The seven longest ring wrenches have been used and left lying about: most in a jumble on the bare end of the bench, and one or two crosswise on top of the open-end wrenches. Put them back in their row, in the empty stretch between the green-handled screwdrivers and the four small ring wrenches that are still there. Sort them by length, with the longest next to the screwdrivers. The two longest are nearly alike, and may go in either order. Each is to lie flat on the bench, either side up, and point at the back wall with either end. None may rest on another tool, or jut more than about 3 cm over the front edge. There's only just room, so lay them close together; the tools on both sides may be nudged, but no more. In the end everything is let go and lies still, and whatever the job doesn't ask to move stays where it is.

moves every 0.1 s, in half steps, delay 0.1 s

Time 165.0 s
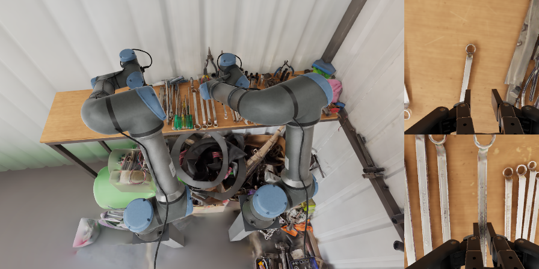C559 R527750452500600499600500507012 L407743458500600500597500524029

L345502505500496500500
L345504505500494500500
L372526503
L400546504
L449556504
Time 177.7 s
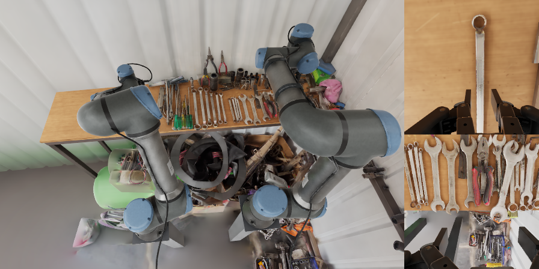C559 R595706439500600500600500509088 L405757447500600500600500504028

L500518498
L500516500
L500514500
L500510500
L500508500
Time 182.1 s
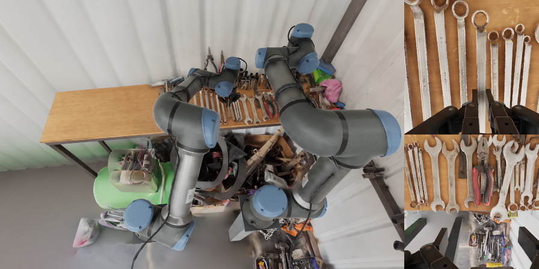C559 R595706439500600500600500509088 L534754452500600500600500508012

L500542498
L500538500
L500524498
L500514500
L500506500500498500514
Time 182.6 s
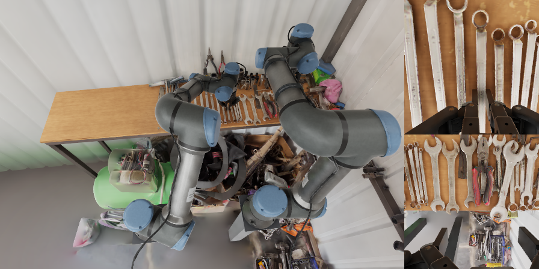C559 R595706439500600500600500509088 L534761452500600500600500508012

L500504500500498500505
L500502500500500500505
hold
hold
hold
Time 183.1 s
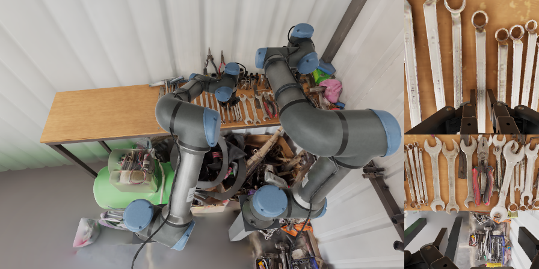C559 R595706439500600500600500509088 L534762452500600500600500508016

hold
L500480498
L500458498
L494404501
L489366504
L469340505500498500540
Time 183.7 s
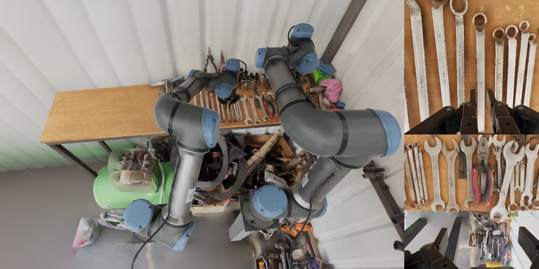C559 R595706439500600500600500509088 L534752451500600499600500508016

L455340505500498500540
L440354504502498500540
L438366506502500500540
L446406505502500500540
L461432504500500500530
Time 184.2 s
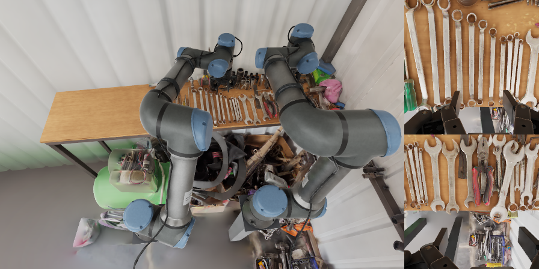C559 R595706439500600500600500509088 L523721452500600499600500510064

L482470501502500500517
L492484501
L500494502
L500496500
L500496500
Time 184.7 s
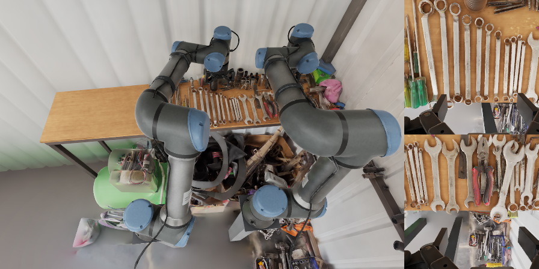C559 R595706439500600500600500509088 L519715453499600500600501510087

hold
hold
hold
hold
hold
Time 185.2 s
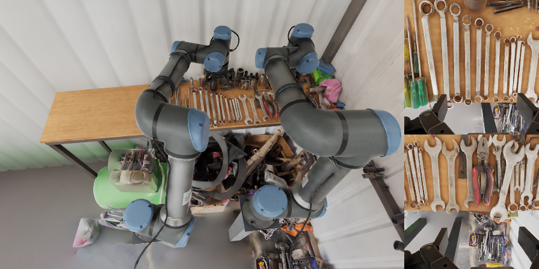C559 R595706439500600500600500509088 L519715453500600500600500510087

hold
hold
hold
hold
hold
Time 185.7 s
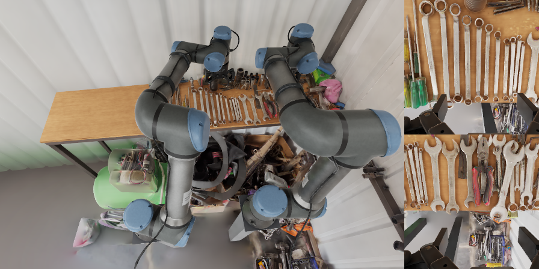C559 R595706439500600500600500509088 L519715453500600500600500510087

done
